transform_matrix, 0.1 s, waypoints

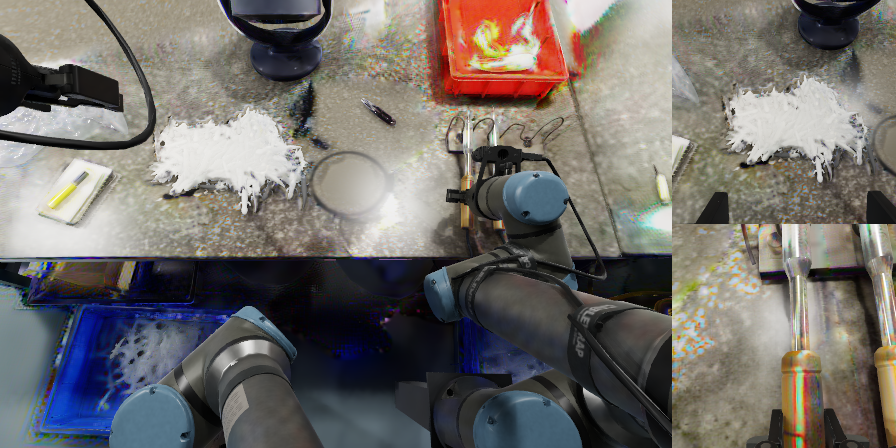R 443 -282 34, 45 -4 -89, -9 -100 0, 28. L 379 313 416, 47 -2 -88, -1 -100 2, 87. Camera 84 -3 769, 37 2 -93, 2 -100 -1
right matrix: 0.889 -0.086 0.450 0.443 -0.075 -0.996 -0.042 -0.282 0.452 0.003 -0.892 0.034; gripper: 0.028
left matrix: 0.884 -0.014 0.467 0.379 -0.002 -1.000 -0.025 0.313 0.467 0.021 -0.884 0.416; gripper: 0.087

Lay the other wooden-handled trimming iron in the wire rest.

right matrix: 0.890 -0.086 0.449 0.443 -0.075 -0.996 -0.042 -0.282 0.451 0.004 -0.893 0.032; gripper: 0.045
